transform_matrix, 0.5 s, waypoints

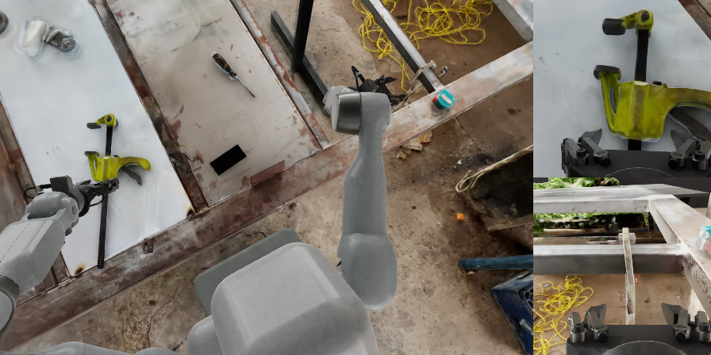R 451 -770 -38, -1 -91 -42, -100 1 0, 69. L 595 255 41, 50 -23 -83, -37 -93 3, 87. Camera 87 -35 1103, 25 -14 -96, -48 -88 0
right matrix: -0.003 -1.000 -0.008 0.451 -0.419 0.009 -0.908 -0.770 0.908 0.001 -0.419 -0.038; gripper: 0.069
left matrix: 0.781 -0.371 0.502 0.595 -0.295 -0.928 -0.227 0.255 0.550 0.029 -0.835 0.041; gripper: 0.087

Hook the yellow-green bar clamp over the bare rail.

right matrix: -0.003 -1.000 -0.007 0.451 -0.420 0.008 -0.907 -0.770 0.907 0.000 -0.420 -0.038; gripper: 0.070
left matrix: 0.780 -0.372 0.504 0.608 -0.295 -0.928 -0.227 0.248 0.552 0.028 -0.833 0.019; gripper: 0.089
